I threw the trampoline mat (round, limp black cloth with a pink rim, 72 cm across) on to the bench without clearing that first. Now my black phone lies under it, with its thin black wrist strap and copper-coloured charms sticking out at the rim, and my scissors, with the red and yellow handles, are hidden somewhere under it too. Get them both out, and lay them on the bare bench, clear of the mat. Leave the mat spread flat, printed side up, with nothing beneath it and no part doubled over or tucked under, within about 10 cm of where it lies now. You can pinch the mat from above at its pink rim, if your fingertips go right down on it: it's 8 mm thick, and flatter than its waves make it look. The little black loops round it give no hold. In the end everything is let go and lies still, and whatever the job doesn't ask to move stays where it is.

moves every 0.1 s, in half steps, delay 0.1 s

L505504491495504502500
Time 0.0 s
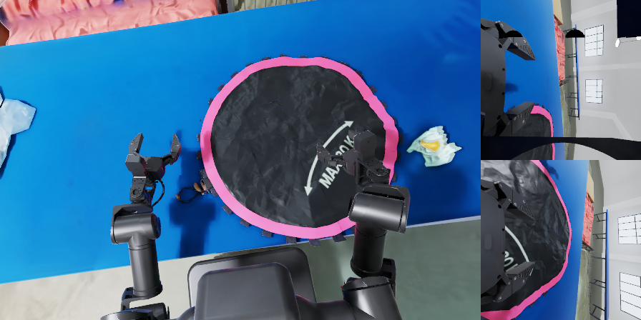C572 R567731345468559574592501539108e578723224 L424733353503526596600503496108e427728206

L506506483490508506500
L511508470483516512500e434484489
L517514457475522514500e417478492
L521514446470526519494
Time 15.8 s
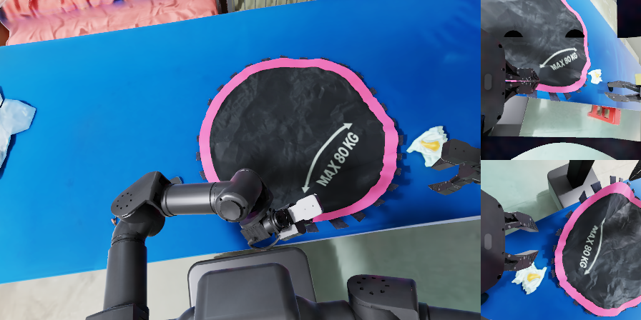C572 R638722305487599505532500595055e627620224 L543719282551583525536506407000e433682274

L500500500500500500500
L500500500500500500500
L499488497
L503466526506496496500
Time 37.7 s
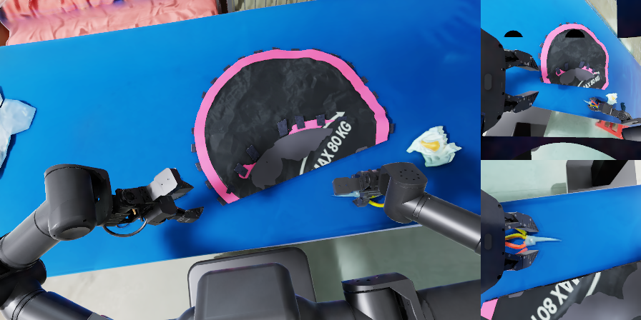C572 R594767302503600500492500600054e630652242 L463705287542588523547501412059e374663237

R503502499500500500460
R503500499500500500460
R504500500500500500462
R503502499500500500478
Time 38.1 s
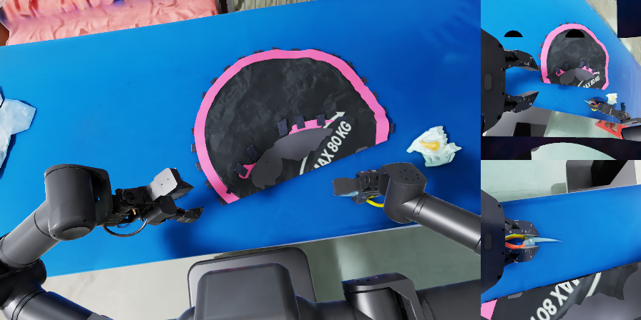C572 R594767303503600500492500600029e630652242 L463705287542588523547501412059e374663237

R503502499500500500478
R503502499500502500478
hold
hold
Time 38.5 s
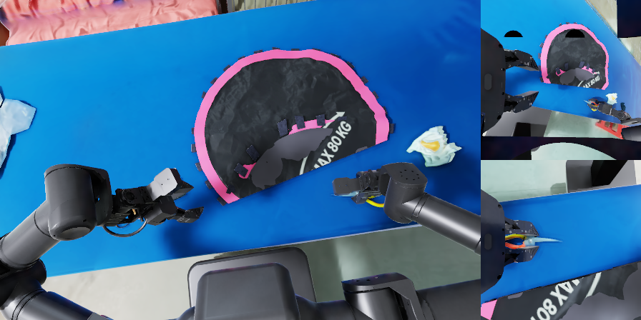C572 R594767303503600500492500600029e630651242 L463705287542588523547501412059e374663237

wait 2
R519498498
R535494497
R566494498499498497490
R583496499501494498490
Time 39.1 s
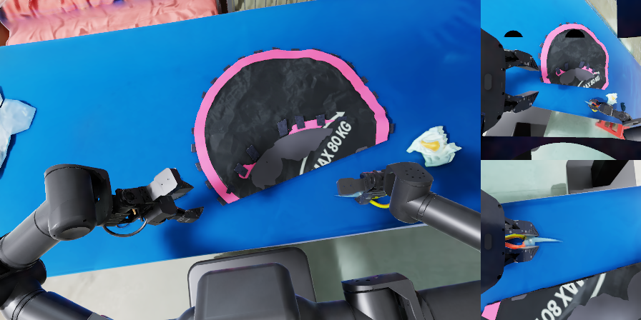C572 R600767302502600500491500600029e630647241 L463705287542588523547501412059e374663237

R601496499499494497490
R607498496499496497490
R608498499501496498490
R607498496499494497490
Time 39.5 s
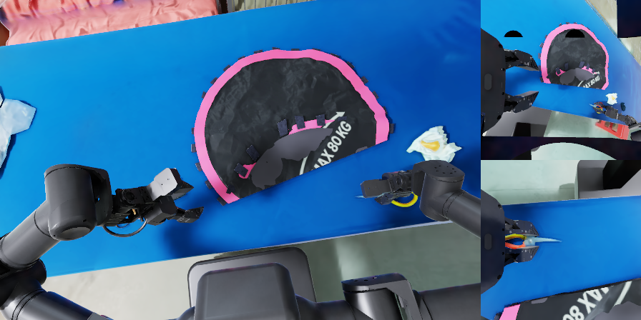C572 R619767301502600500487501599029e629639241 L463705287542588523547501412059e374663237

R608496499
R606496499501496498490
R606496499501494498490
R605498497501496498490
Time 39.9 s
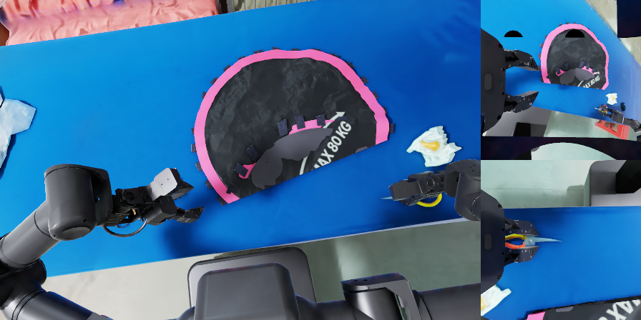C572 R640767301503600500482501598029e630640240 L463705287542588523547501412059e374663237

R591500497501496498490
R579500499
R557500502
R546500506
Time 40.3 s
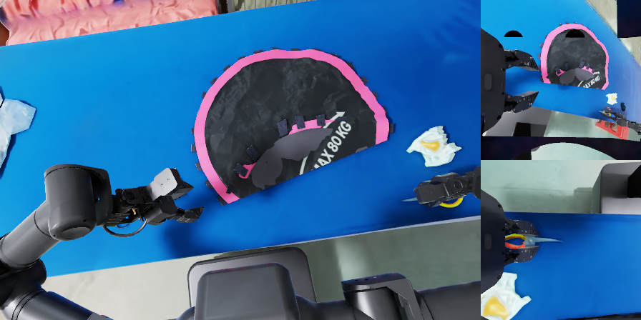C572 R656767299504600500480501598029e630647240 L463705287542588523547501412059e374663237

R522500505502500501521
R508498506502500501521
R500498504500500500518
R497496505502500501508
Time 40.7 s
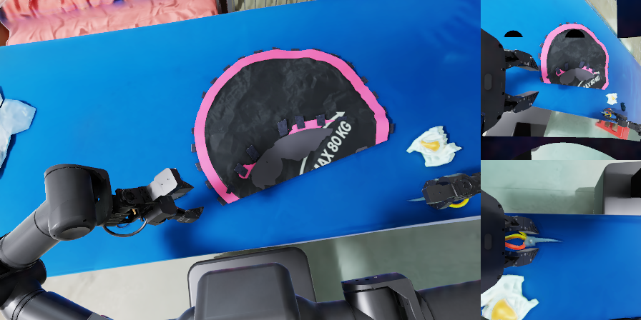C572 R660768299503600499480501598047e630650240 L463705287542588523547501412059e374663237

R497496505
R498496504
R498498504
hold
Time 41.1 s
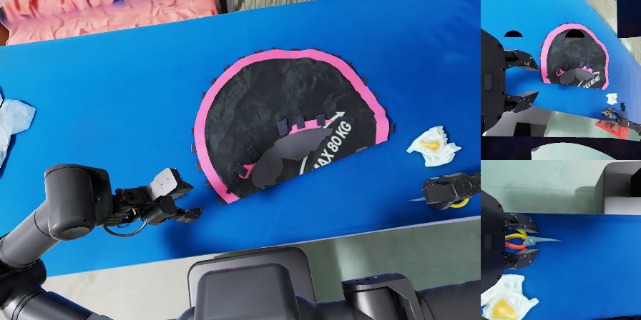C572 R659767300503600500480500598049e630650240 L463705287542588523547501412059e374663237

hold
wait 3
R500482500
R500466500
R487444504
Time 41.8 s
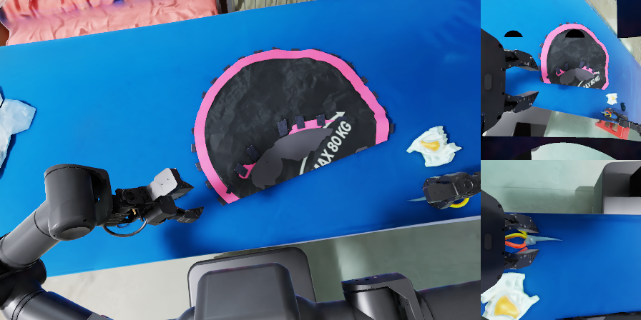C572 R659764300503600501480500598049e630646240 L463705287542588523547501412059e374663237

R471432508
R439430523
R412438532
R390454545
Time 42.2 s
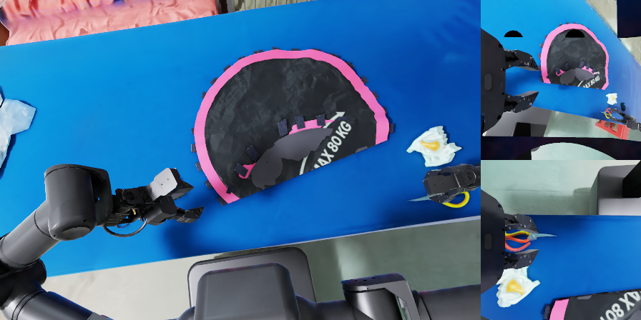C572 R648750305503600500481500598049e629634240 L463705287542588523547501412059e374663237

R387464555499496502500
R384480562502492505500
R385490568503492508500
R386500566500494509500
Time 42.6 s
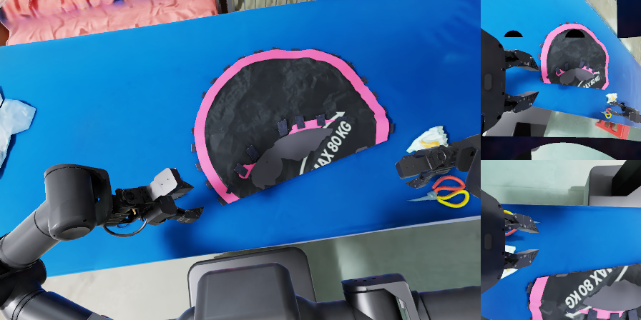C572 R626745317501600500478500597049e628638241 L463705287542588523547501412059e374663237

R383502571503494508500
R381504572503494508495
R378502573503496513495
R364496588507498517495e439644559
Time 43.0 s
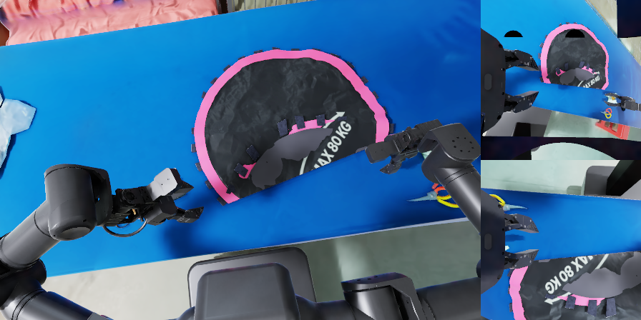C572 R605747329498600498474501596047e626665246 L463705287542588523547501412059e374663237

R374486591507494513500
R385490581504494509500
R385496577503496508500
R386496575503494508500
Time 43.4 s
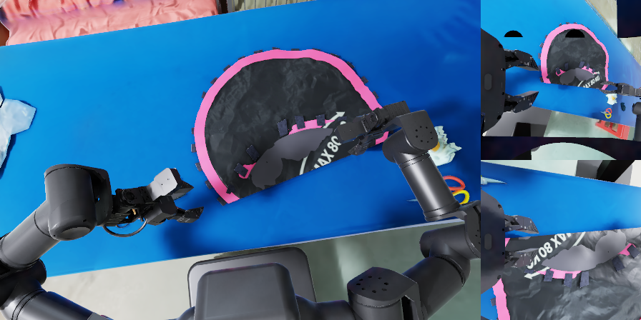C572 R581746345492600501470497595044e612683260 L463705287542588523547501412059e374663237

R387496573501494507500e429502578
R388496571501494507495e427488578
R392496573502494505495
R409520560502496505495
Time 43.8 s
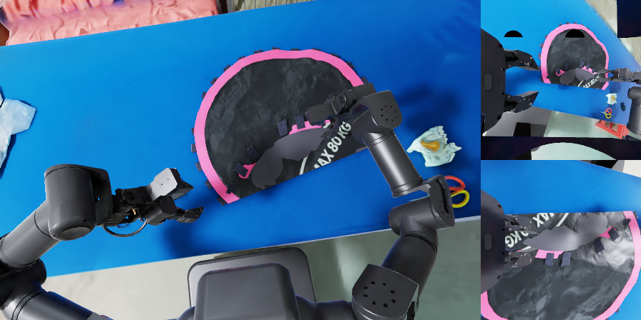C572 R559746360487599501466494594041e597685274 L463705287542588523547501412059e374663237

R427542546502496505500
R464550522
R486544506
R499526502e496494504
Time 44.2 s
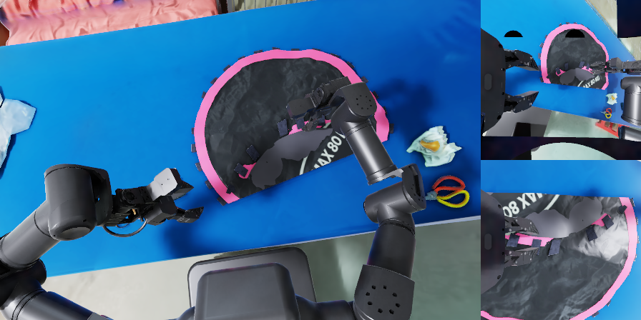C572 R549754366485599502465492593039e587685281 L463705287542588523547501412059e374663237

R499510497e502492505
R506500501
hold
hold
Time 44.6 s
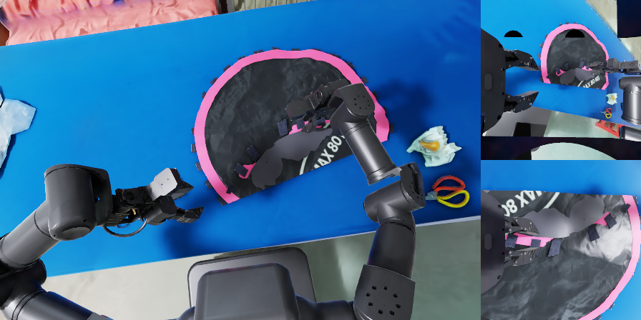C572 R549756366485599502465493593039e586685281 L463705287542588523547501412059e374663237

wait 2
R499512506
R498522513
R495528509
R496528503
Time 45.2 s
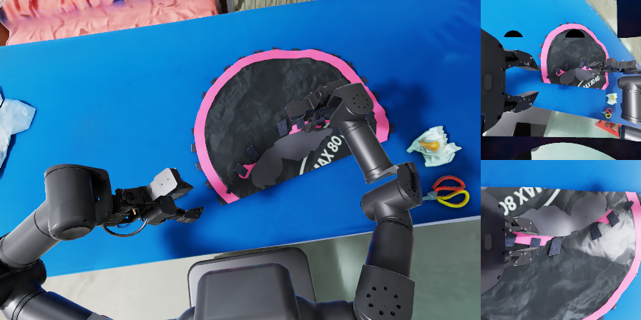C572 R549759368485599502465493593039e584685282 L463705287542588523547501412059e374663237

R498526499
R499522497
R499514497
R499508497
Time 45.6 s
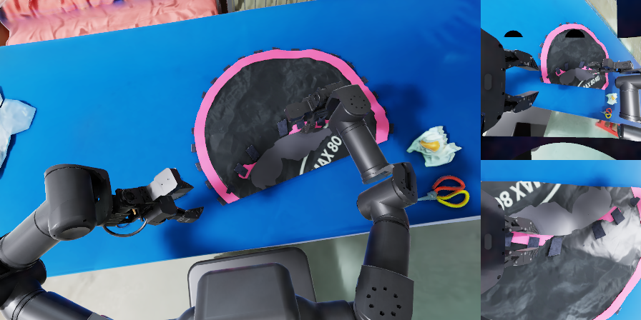C572 R549763368485599502465492593039e582685283 L463705287542588523547501412059e374663237

R499506497498500499461
R499506497498500499461
R496504498500500500470
R500510491498500499488
